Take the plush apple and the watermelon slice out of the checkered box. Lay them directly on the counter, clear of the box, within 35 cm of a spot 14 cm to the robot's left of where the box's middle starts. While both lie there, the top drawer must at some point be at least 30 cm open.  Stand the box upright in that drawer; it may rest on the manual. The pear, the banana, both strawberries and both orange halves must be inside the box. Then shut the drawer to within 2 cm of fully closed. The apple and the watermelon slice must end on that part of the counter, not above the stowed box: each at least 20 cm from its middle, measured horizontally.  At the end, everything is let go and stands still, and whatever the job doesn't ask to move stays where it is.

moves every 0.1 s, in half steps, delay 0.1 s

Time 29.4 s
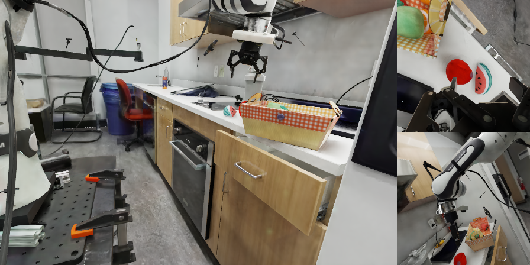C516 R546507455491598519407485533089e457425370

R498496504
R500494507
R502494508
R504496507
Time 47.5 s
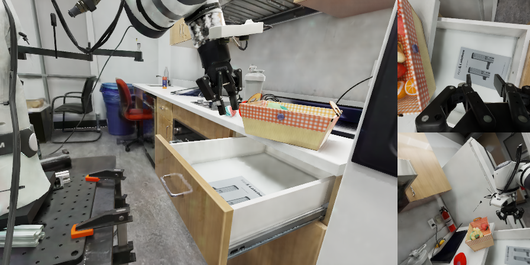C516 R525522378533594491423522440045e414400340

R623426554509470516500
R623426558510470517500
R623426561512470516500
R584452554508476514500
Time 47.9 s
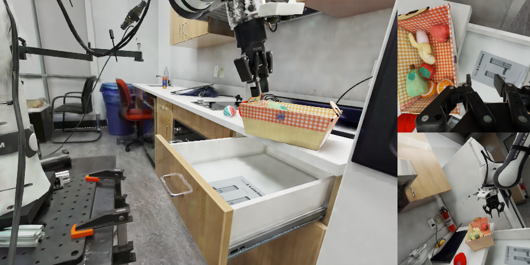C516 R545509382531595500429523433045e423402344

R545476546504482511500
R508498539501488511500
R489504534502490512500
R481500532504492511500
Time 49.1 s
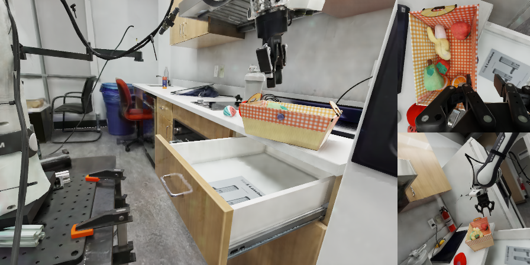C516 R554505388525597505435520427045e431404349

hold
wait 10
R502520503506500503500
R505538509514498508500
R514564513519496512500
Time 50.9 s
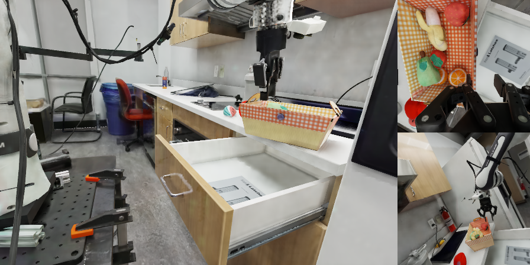C516 R551515391515597517434522428045e435406351

R547574514
R546576515
R544562512500500493500
R541548507500500493500
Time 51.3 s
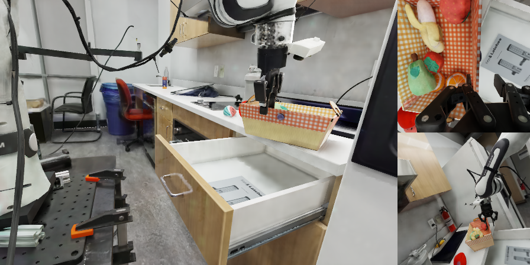C516 R553525393513598517434522428045e441409355

R538530501500500493460
R536516498501500495460
R533508497501500495460
R533506497501498495470
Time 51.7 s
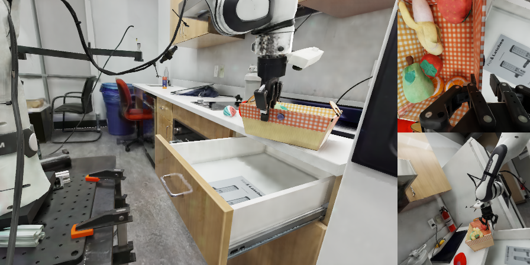C516 R554529393513598517434522428026e444411356

R529508498501498495479
R527510498500498496489
R523514496500500496493
R519514496498502497494
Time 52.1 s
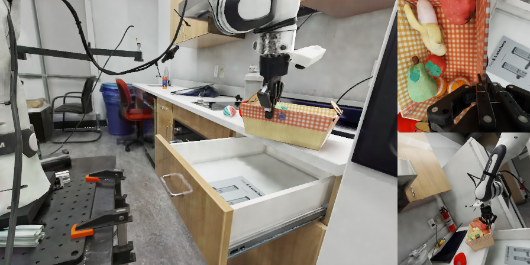C516 R556528394515597518435523428007e444411356

R512512498499502498494
R506512499
R503512498
R502512499
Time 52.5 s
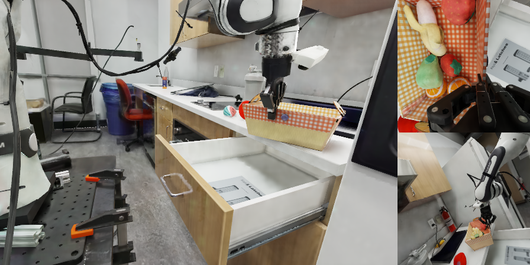C516 R558529393516597518435524428007e445411356

R502512499
R501490497
R501468497
R490436494
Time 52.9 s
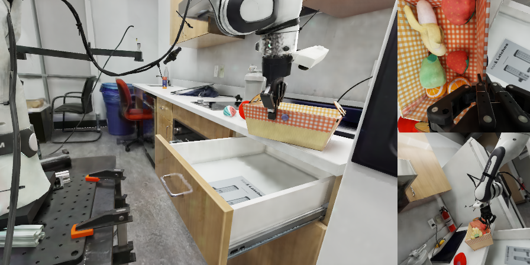C516 R558529393516597518435524428007e445411356

R476402491
R473406490
R471420489
R471442486
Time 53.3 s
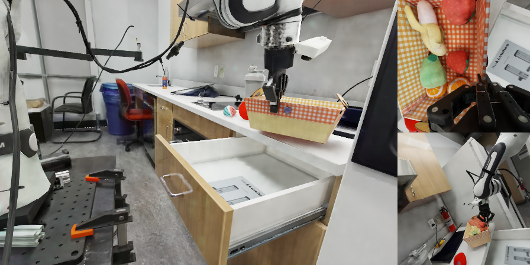C516 R559522394517597519436525428007e443410355

R471464486
R474474487
R476478491
R482482492
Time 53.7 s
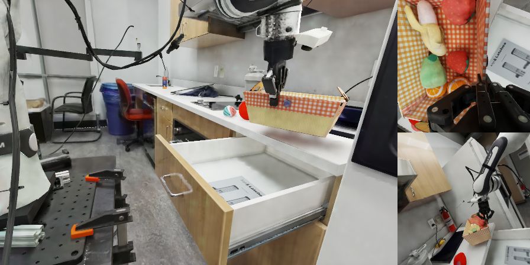C516 R557518393516597518435524428007e441408353

R488488495
R493494500
hold
R501504506
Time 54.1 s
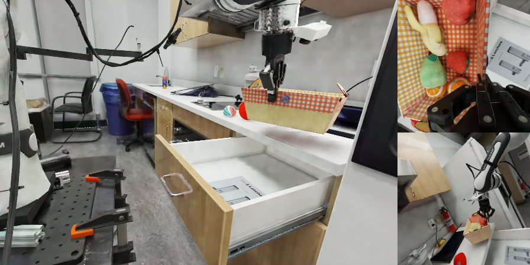C516 R555516391516597518434524428007e438407352

R503504505
R506504503
R507502500
R507502500
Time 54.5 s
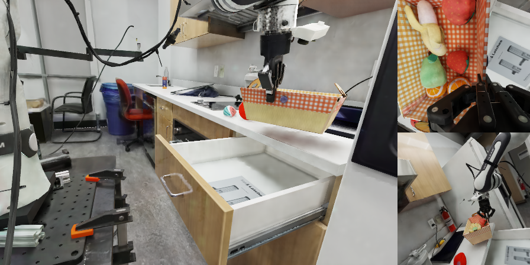C516 R554516392515597518434524428007e438407352

R507502500
R508502502
R508502502
R508502502
R508502502
R506502503
R505500501
R504500502
hold
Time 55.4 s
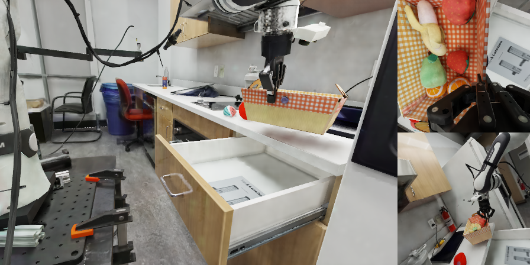C516 R555516392515597518434523428007e438407353

hold
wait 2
R476500495500506500494
R455500489500512500494
R425500481500518500494
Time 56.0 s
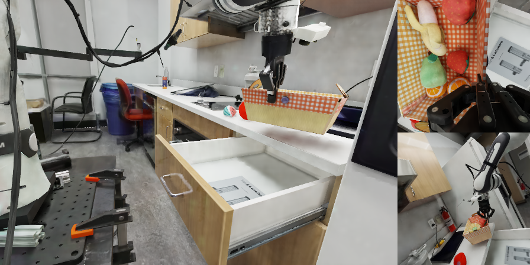C516 R555516392515597517433523429007e438407352

R400496474501522497494
R384490470501524497494
R400486474501518497494
R397486474502520496494
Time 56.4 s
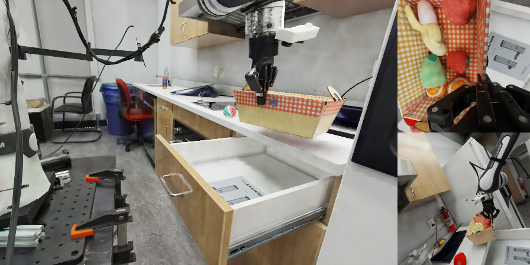C516 R546518390517598515426522436007e432404349

R395488473502522496494
R386492471502524496494
R404492477502518496494
R403502479502518496494
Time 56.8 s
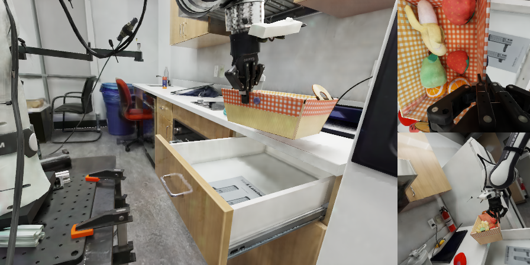C516 R534517386518598513420522444007e422401344

R402510478502520496494
R396522475501522497494
R416516479501516497494
R438536480500512496494
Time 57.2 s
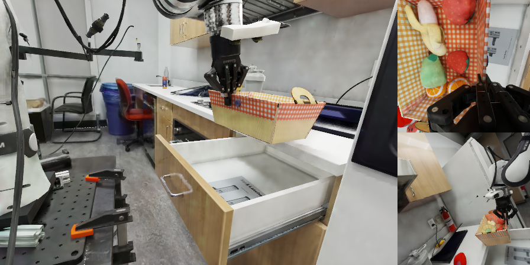C516 R522520385519598512415522453007e414400340

R460554482501508495494
R468578481500506496494
R477568483
R486576487
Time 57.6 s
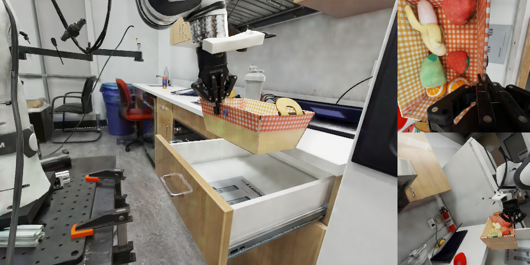C516 R516527383520597511413523456007e412400339

R493582492
R497592495
R495578496
R495582499
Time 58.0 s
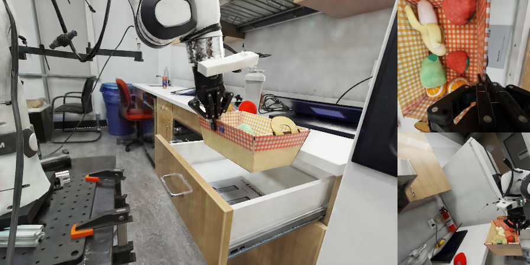C516 R515538382521597510413523457007e420401344

R497586499
R497594499
R496578498
R496578498
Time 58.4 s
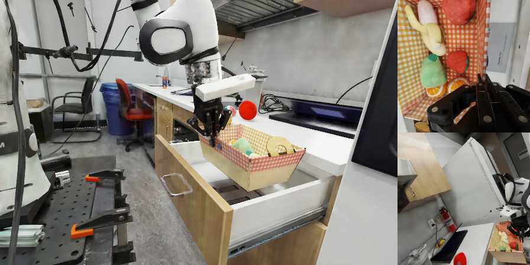C516 R514550382520597511412523458007e430404350

R501576497
R506576494
R507580492
R508566491
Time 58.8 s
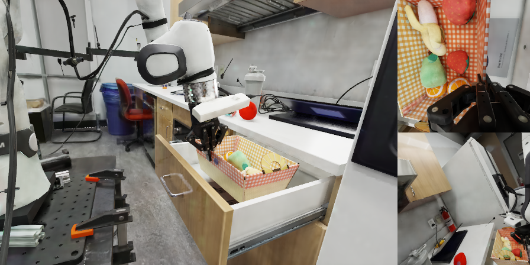C516 R513561383520597511412523458007e439408356

R507550492
R506528494501498497526
R504512495501498497526
R496508493500498500524
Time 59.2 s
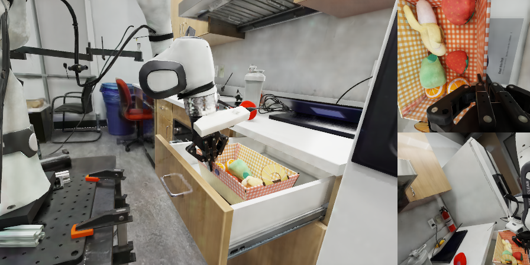C516 R515568383521597511413524458013e447413357

R495508491500498500514
R493506492500498500505
R492506491
R494506490
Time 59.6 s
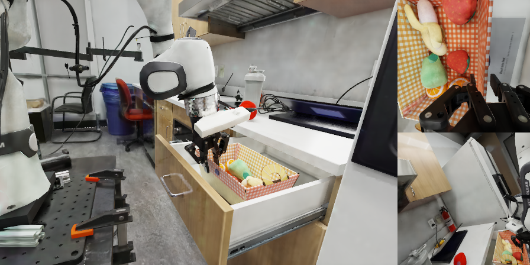C516 R515568383522597511413524457032e448413356

R493504492
R494502494
R495500499
R496498500
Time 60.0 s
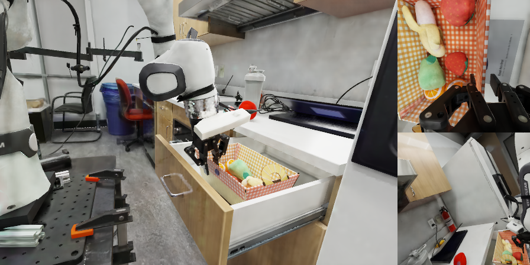C516 R515569382521597511413524457032e449413356

hold
R494476497
R490454494
R477414488499506503500
R463380484500512507500
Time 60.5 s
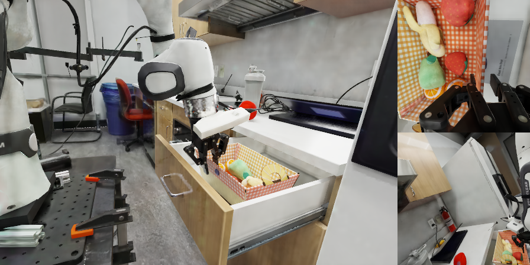C516 R515567381522597511413525457032e446412355

R447374489502526515500
R433378492505538520500
R438416492505532518500
R453450490502522512500
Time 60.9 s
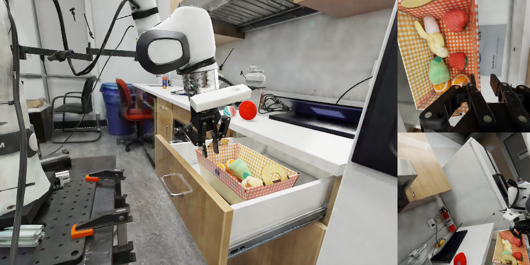C516 R512552379519598508408521466032e431405351

R467476491501512509500
R476492495498508508500
R483498498497504506500
R486496499499504505500
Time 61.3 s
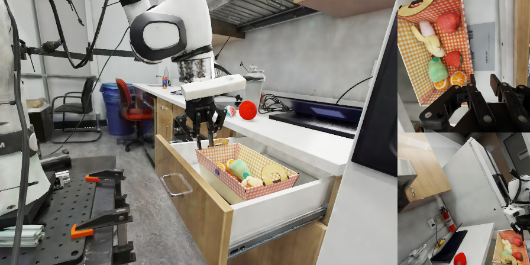C516 R508548378517598509406519471032e424402346

R490494499
R493494500
R497494499
R498496501
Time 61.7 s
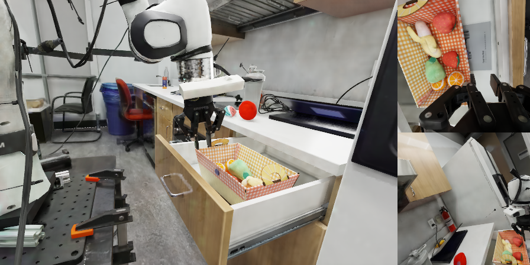C516 R507548378515599508405517472032e424402346

hold
hold
hold
hold
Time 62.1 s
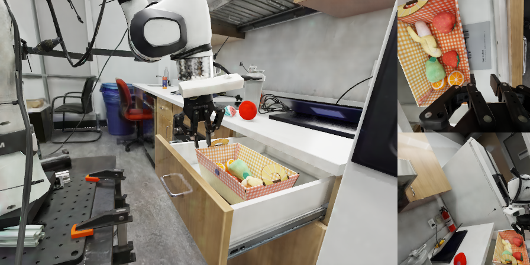C516 R507548378515599508405517473032e423402345

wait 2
R482502489497512506500
R466502480494524510500
R445502469493538516500
R435498459492546518500
R428494454492550518500
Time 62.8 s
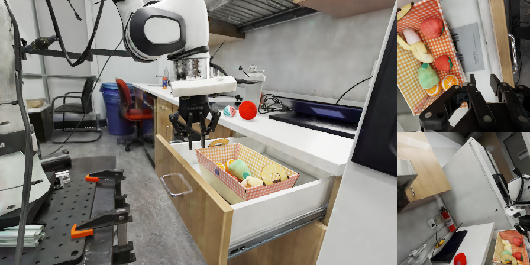C516 R501549376510599503402510484032e422401344

R426492455490550519500
R426494455491552517500
R427496457491552517500
R433506460492554514500
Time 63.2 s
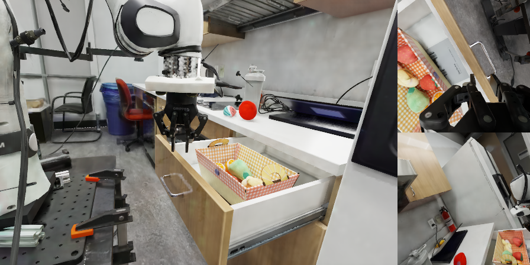C516 R490549370499600498400499510032e416400340

R440514463494554513500
R451526471494556510500
R458536475497556506500
R469550483498558501500
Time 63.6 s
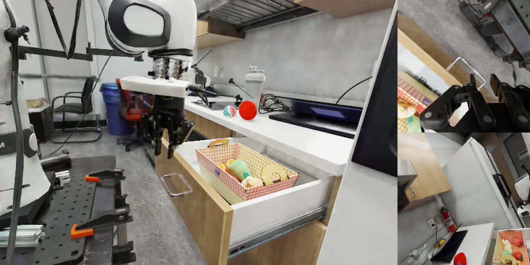C516 R481552364492600495407494536032e413400338

R481562490501558497500
R491576496502558492500
R498586497501558490500
R502592496501560490500
